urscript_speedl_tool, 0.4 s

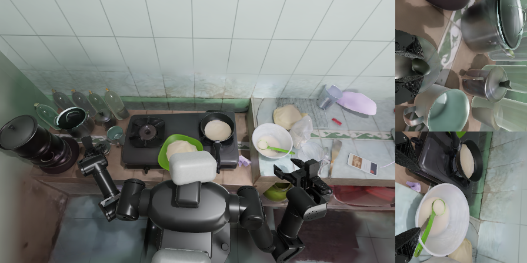R 424 1008 372, -28 57 77, 94 1 33, 92. L -654 1277 578, -23 70 67, 95 0 33, 28. Camera 1395, 0 88 48, 100 0 0

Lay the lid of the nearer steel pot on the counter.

speedl(in_tool([0.000, 0.000, 0.000, 0.00, 0.00, 0.00]), a=5) # right
rq_move(0) # right
speedl(in_tool([-0.096, -0.002, 0.092, 0.00, 0.00, 0.00]), a=5) # left
rq_move(255) # left
